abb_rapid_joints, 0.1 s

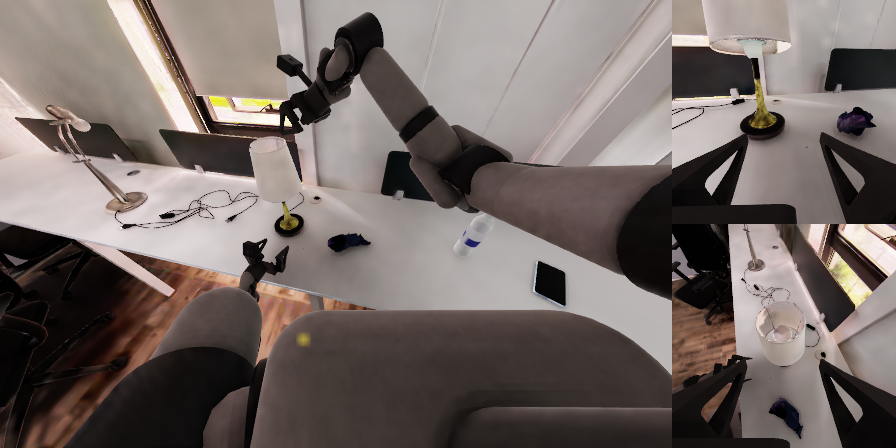R joints -59 -6 -25 -86 22 74 -31, 604 175 445, 36 68 -64, 88 -47 -1, 89. L joints 37 26 18 -113 24 -15 -34, 471 278 92, 93 -37 0, -37 -93 0, 89. Torso joints 640. Base. Camera 60 61 624, 70 0 -72, 0 -100 -1
T_ROB_R: MoveAbsJ [-58.7,-6.3,-24.9,-86.1,21.8,74.3,-30.9], vmax, fine, tool0;
T_ROB_R: g_MoveTo 89.2;
T_ROB_L: MoveAbsJ [36.8,26.4,18.3,-113.0,24.4,-15.0,-34.4], vmax, fine, tool0;
T_ROB_L: g_MoveTo 89.1;
Set_torso [640.0];
Set_base [0.0,0.0,0.0];

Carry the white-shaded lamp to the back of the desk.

T_ROB_R: g_MoveTo 89.9;
Set_base [9.8,0.6,0.3];
